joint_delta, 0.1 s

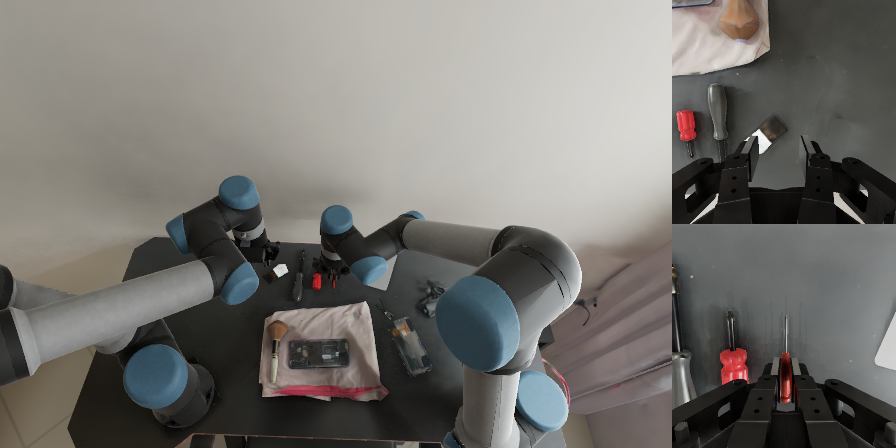R joints -204 -67 112 -134 -90 38, 345 41 40, 0 0 -100, 0 -100 0, 8. L joints -182 -108 133 -114 -90 131, 312 245 161, -1 0 -100, 0 100 0, 36. Camera -177 32 1065, 57 1 -82, 5 -100 2

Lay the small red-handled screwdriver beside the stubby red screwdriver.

R500519501481499501492 L500500500500500500501
